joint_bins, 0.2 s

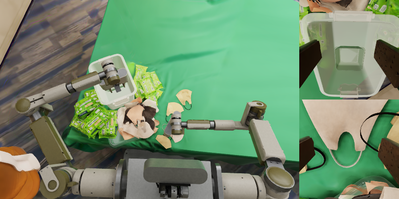R joints -36 80 -101 -127 -89 28, 310 -55 35, 1 2 -100, -89 46 0, 84. L joints -5 54 -102 -90 92 89, 489 266 270, 8 3 -100, -44 90 0, 72. Camera 43 57 1278, 35 2 -94, 3 -100 -1

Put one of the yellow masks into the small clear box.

149 122 125 150 128 81 255 136 138 112 133 125 92 216
